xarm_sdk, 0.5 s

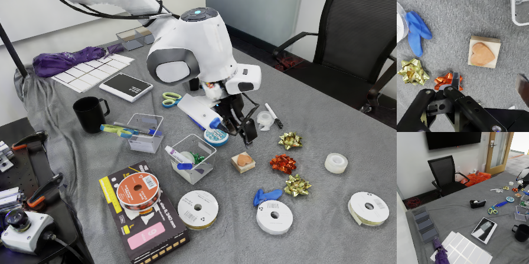R 635 -342 101, 22 -17 -96, 9 98 -15, 72. Camera 260 -722 613, 40 62 -67, 81 -58 -5
arm.set_servo_cartesian([634.9, -342.3, 101.2, -170.8, 13.3, 176.9])
arm.set_gripper_position(698)

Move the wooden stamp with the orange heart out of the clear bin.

arm.set_servo_cartesian([638.4, -344.6, 99.8, -170.6, 13.5, 177.1])
arm.set_gripper_position(697)
